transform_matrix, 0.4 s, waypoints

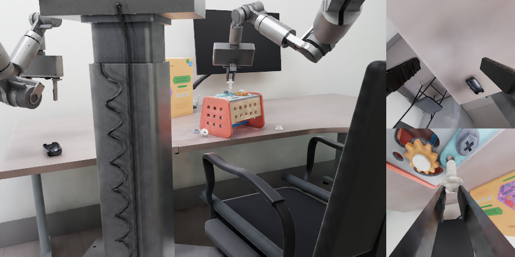R 684 -185 226, 55 12 -83, -17 99 3, 18. L 411 549 170, -2 2 -100, 4 -100 -2, 96. Camera -810 -273 369, 96 16 -24, 17 -99 -1
right matrix: -0.821 -0.168 0.545 0.684 -0.125 0.985 0.115 -0.185 -0.557 0.027 -0.830 0.226; gripper: 0.018
left matrix: 0.999 0.040 -0.020 0.411 0.041 -0.999 0.022 0.549 -0.019 -0.023 -1.000 0.170; gripper: 0.096

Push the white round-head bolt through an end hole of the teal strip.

right matrix: -0.825 -0.167 0.540 0.683 -0.129 0.986 0.107 -0.187 -0.550 0.019 -0.835 0.221; gripper: 0.000
